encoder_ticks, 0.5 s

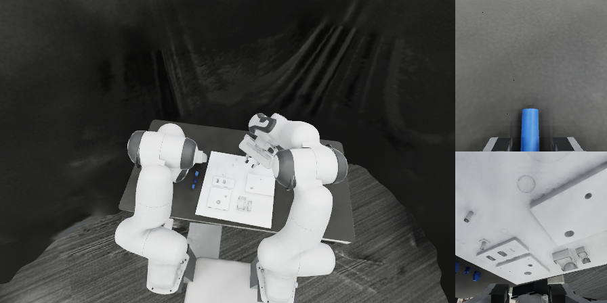R joints 1 26 7 -116 28 104 73, 458 -93 131, -58 43 -69, -60 -80 0, 30. L joints -12 33 14 -143 17 201 23, 513 242 26, 42 2 -91, 5 -100 1, 30. Camera -155 -14 1215, 53 3 -85, 10 -100 2
2056,2344,2131,730,2372,3231,2884,30,1906,2425,2211,416,2238,4338,2309,30

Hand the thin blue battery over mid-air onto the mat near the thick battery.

2056,2344,2131,730,2372,3231,2884,30,1928,2287,2200,362,2262,4246,2318,29
